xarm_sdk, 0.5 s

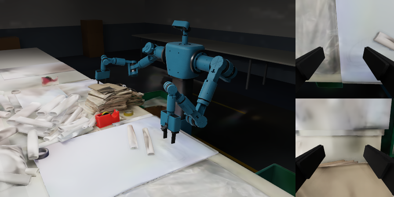R 288 -914 179, -1 -32 -95, -100 1 0, 72. L 473 424 205, 7 5 -100, -6 -100 -5, 72. Camera 1339 1476 951, -53 -78 -34, -83 56 0
right.set_servo_cartesian([287.8, -914.5, 178.5, 179.9, -18.4, -90.6])
right.set_gripper_position(848)
left.set_servo_cartesian([473.0, 424.2, 205.0, -177.1, -4.0, -3.8])
left.set_gripper_position(850)

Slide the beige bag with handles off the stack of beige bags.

right.set_servo_cartesian([283.9, -883.7, 178.2, 179.7, -18.1, -90.5])
right.set_gripper_position(850)
left.set_servo_cartesian([484.0, 437.3, 186.3, -172.8, -8.7, -9.3])
